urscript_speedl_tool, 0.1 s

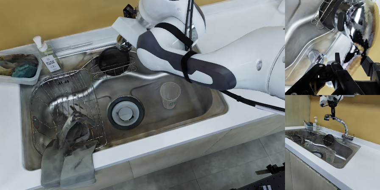R -24 576 568, -26 84 47, -75 -48 46, 42. Camera 816, 0 89 46, 100 0 0

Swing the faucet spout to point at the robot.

speedl(in_tool([-0.037, -0.150, -0.043, 0.16, 0.10, -1.19]), a=5)
rq_move(134)
